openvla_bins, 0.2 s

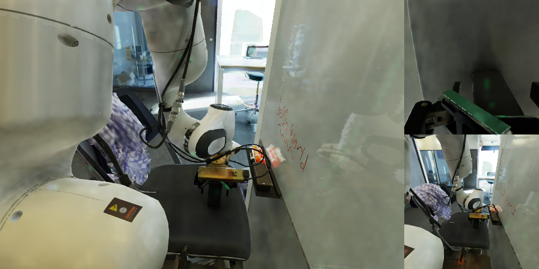R 47 220 741, -3 87 49, -100 -7 5, 84. Camera 583, 1 -89 -45

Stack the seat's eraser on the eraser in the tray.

128 127 130 128 128 128 255
